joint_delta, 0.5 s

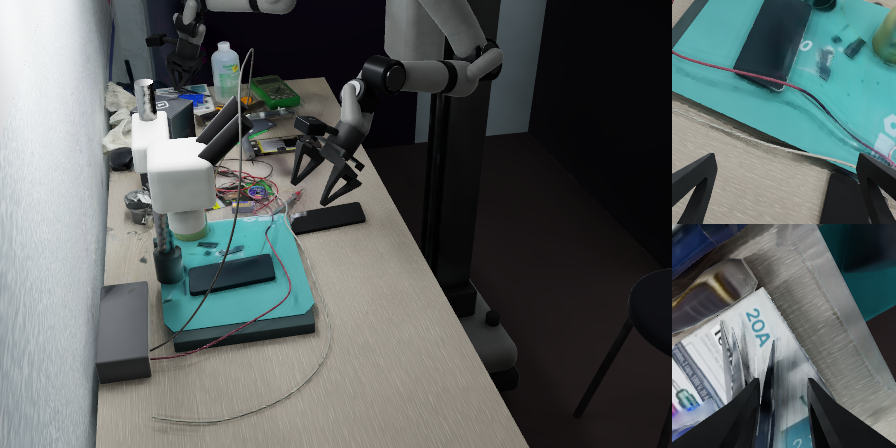R joints -15 -12 40 -73 -18 64 -2, 538 -360 45, 28 -17 -95, -53 -85 0, 30. L joints 39 13 39 -141 21 61 -7, 370 418 131, 66 26 -71, 37 -93 0, 89. Torso joints 704. Base. Camera 642 1611 830, -22 -82 -53, -97 26 0

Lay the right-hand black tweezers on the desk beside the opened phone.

R510495497489497503498470 B500500500
